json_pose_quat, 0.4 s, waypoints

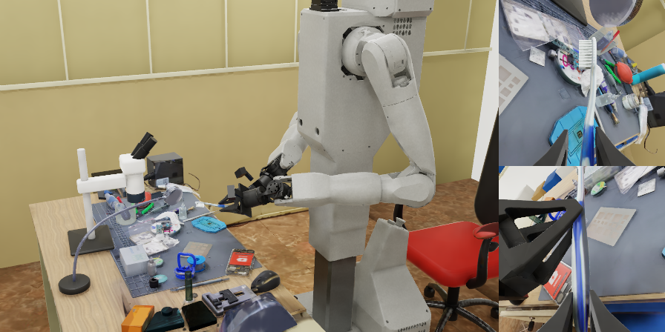R 384 11 105, 82 46 -35, 16 -76 -64, 13. L 466 26 124, 69 -61 -39, -18 -67 72, 22. Camera 1052 1680 908, -36 -87 -34, -92 38 0
{"right": {"position": [0.384, 0.011, 0.105], "rotation": [0.337, -0.815, 0.093, -0.462], "gripper": 0.013}, "left": {"position": [0.466, 0.026, 0.124], "rotation": [0.399, 0.830, 0.073, 0.383], "gripper": 0.022}}

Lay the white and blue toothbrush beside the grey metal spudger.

{"right": {"position": [0.383, 0.011, 0.105], "gripper": 0.008}, "left": {"position": [0.466, 0.024, 0.125], "rotation": [0.401, 0.828, 0.072, 0.384], "gripper": 0.004}}
